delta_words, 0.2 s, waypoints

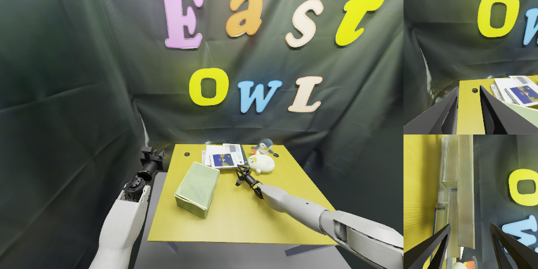R 283 751 536, -53 0 85, 0 -100 0, 66. L -226 450 424, 11 8 99, 99 0 -11, 35. Base. Camera 846, 0 61 79, 100 0 0

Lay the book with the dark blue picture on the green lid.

R left 5 down 7 near 1 tipnear 1 open 1 L right 0 open 1 B500500500
